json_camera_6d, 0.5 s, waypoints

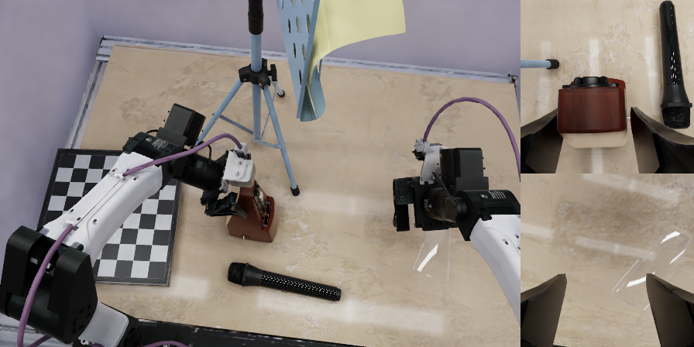R 319 91 853, -6 1 100, 100 -7 6, 77. L -27 46 822, 85 34 41, -16 90 -41, 60. Camera 918, 0 -41 -91
{"right": {"position": [0.319, 0.091, 0.853], "rotation": [-0.073, -0.997, 0.010, 0.996, -0.073, 0.058], "gripper": 0.077}, "left": {"position": [-0.027, 0.046, 0.822], "rotation": [0.502, -0.280, -0.818, -0.163, 0.898, -0.408], "gripper": 0.060}}

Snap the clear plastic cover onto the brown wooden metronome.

{"right": {"position": [0.403, 0.111, 0.871], "rotation": [0.393, -0.833, 0.389, 0.919, 0.362, -0.154], "gripper": 0.078}, "left": {"position": [-0.027, 0.046, 0.822], "rotation": [0.503, -0.280, -0.818, -0.163, 0.898, -0.408], "gripper": 0.018}}
